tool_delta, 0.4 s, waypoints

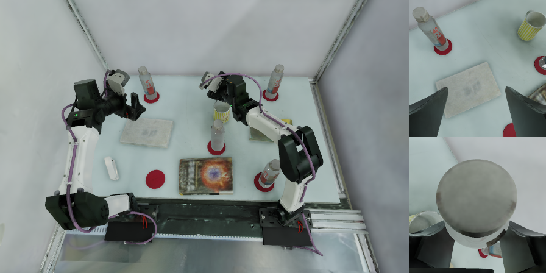R 57 719 675, -39 29 87, 52 -72 47, 58. L -290 660 531, 44 46 77, 87 0 -50, 87. Camera 950, -3 86 50, 100 3 0

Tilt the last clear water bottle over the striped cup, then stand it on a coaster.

R554484475513510517472 L500500500500500500501
